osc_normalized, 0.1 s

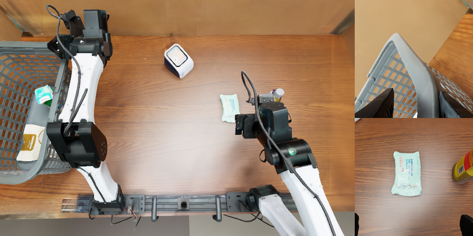R 266 -218 201, 63 0 -78, 0 -100 0, 92. L 476 403 308, 24 93 -29, 54 -38 -75, 40. Camera 29 34 896, 33 -1 -95, -2 -100 0

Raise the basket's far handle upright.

[0.000, 0.000, 0.000, 0.000, 0.000, 0.000, -0.90, -0.001, 0.003, -0.005, -0.004, 0.004, 0.001, 0.19]
